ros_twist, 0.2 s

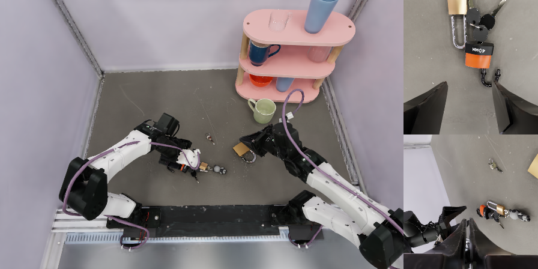R 235 -114 195, 72 47 -51, -32 -43 -85, 5. L 215 136 88, -3 -46 -89, -90 39 -17, 59. Camera -171 15 975, 48 3 -88, -1 -100 -4

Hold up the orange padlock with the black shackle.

right_twist: {linear: {x: -0.009, y: 0.003, z: 0.014}, angular: {x: 0.09, y: -0.01, z: -0.11}}
right_gripper: {position: 0.005}
left_twist: {linear: {x: 0.015, y: -0.012, z: -0.020}, angular: {x: 0.06, y: 0.02, z: -0.07}}
left_gripper: {position: 0.060}
